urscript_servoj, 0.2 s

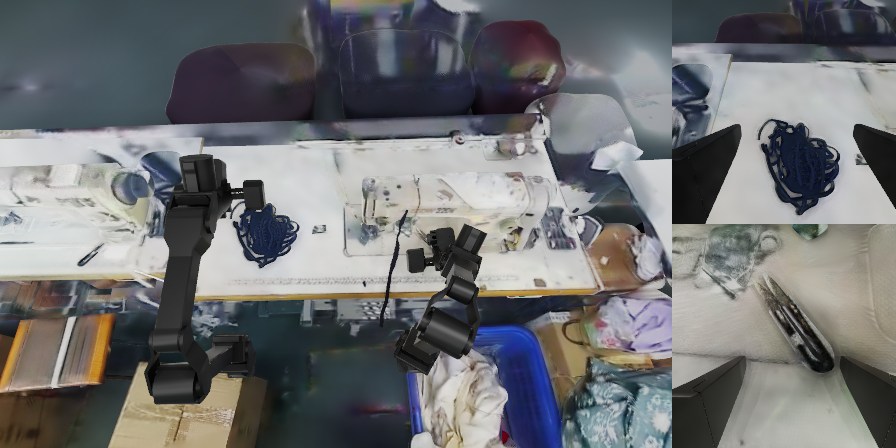R joints -31 84 30 -6 -19 -30, 283 -312 20, 57 5 -82, 8 -100 0, 73. L joints 0 70 73 -45 -1 -1, 349 209 281, 74 1 -67, 2 -100 0, 86. Camera -118 -40 973, 47 1 -88, -2 -100 -2
servoj([-0.5340, 1.4649, 0.5154, -0.1110, -0.3376, -0.5244]) # right
rq_move(37) # right
servoj([-0.0064, 1.2213, 1.2728, -0.7846, -0.0158, -0.0212]) # left
rq_move(0) # left

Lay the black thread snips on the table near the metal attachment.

servoj([-0.5441, 1.4899, 0.5314, -0.1001, -0.3544, -0.5457]) # right
rq_move(36) # right
